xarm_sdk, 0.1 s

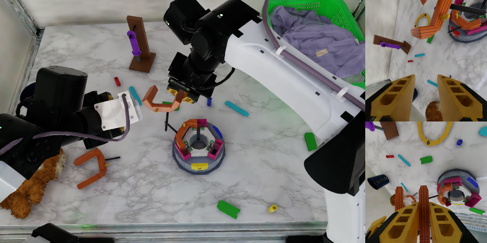R 331 36 177, 7 37 -93, -36 -86 -37, 15. L 278 181 186, 57 -26 -78, -81 -30 -50, 37. Camera -4 8 696, 45 4 -89, -1 -100 -5
right.set_servo_cartesian([331.1, 36.0, 177.0, -158.5, 4.0, -20.9])
right.set_gripper_position(136)
left.set_servo_cartesian([277.5, 180.7, 186.0, -147.1, -22.5, -83.9])
left.set_gripper_position(342)

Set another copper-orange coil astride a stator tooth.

right.set_servo_cartesian([353.4, 33.0, 154.0, -148.1, 16.8, -26.7])
right.set_gripper_position(0)
left.set_servo_cartesian([295.9, 121.9, 207.7, -136.3, -10.2, -110.5])
left.set_gripper_position(281)
